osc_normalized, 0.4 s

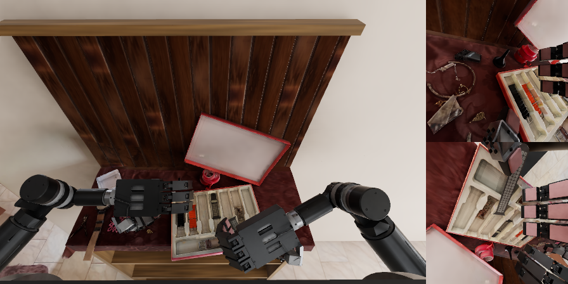R 321 -106 59, -46 18 -87, 38 92 -1, 52, tips -27 91 162, -27 144 171, -32 167 148, -30 186 121. L 432 164 65, -46 -51 -73, -69 72 -7, 88, tips -27 -96 159, 5 -185 190, -4 -211 168, -5 -228 137. Base. Camera 111 0 741, 69 0 -73, 0 -100 0

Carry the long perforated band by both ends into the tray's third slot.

[-0.106, -0.078, -0.016, 0.040, -0.042, 0.525, 0.21, 0.000, 0.000, 0.000, -0.019, -0.038, -0.034, -0.019, -0.040, -0.033, -0.018, -0.040, -0.031, 0.000, 0.000, 0.000, 0.000, 0.000, 0.000, -0.43, 0.000, 0.000, 0.000, 0.000, 0.000, 0.000, 0.000, 0.000, 0.000, 0.000, 0.000, 0.000, 0.000, 0.000, 0.000]
